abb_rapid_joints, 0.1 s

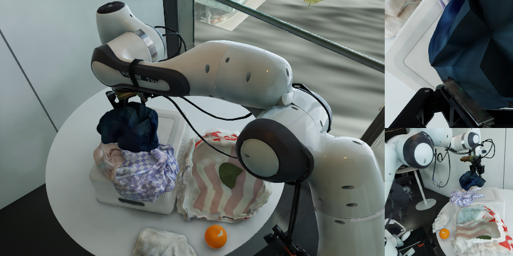R joints -2 36 23 -67 -15 102 22, 711 168 315, 0 -2 -100, 3 100 -2, 60. Camera 60 336 969, 56 -33 -76, -51 -86 0
MoveAbsJ [-1.6,36.4,23.0,-67.4,-14.9,101.7,21.6], vmax, fine, tool0;
g_MoveTo 60.4;

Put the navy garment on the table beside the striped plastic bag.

MoveAbsJ [0.0,38.0,23.3,-58.1,-14.2,94.1,20.9], vmax, fine, tool0;
g_MoveTo 22.9;
